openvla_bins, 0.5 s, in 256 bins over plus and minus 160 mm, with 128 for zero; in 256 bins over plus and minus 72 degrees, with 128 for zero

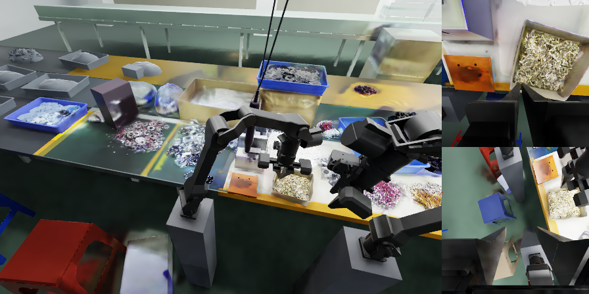R 292 131 540, -37 67 65, 47 -47 75, 53. L 227 114 804, -2 74 67, 98 14 -12, 2. Camera 715, 0 -73 -68

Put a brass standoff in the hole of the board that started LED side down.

128 128 128 128 128 128 155 30 127 116 128 125 125 1
